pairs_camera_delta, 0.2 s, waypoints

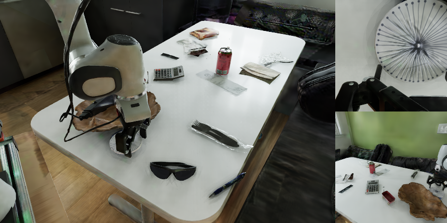R -98 110 737, 0 79 61, 44 -55 71, 87. Camera 563, 0 -79 -61

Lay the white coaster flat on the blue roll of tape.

position x=-7 y=-7 z=+5 rotation rx=+0.0 ry=+0.4 rz=+0.3 grip=-10
